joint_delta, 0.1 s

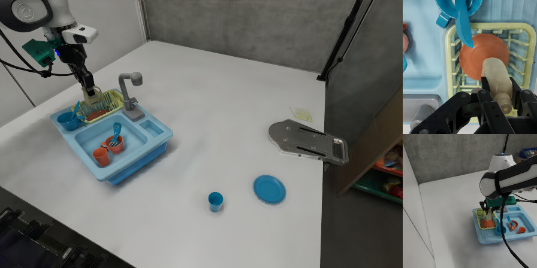R joints 60 48 -44 -102 43 131 17, 608 235 176, 0 1 -100, 35 94 1, 28. Camera 213 -364 567, 65 28 -71, 40 -92 1

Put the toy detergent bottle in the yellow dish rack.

R491528523499523529488473
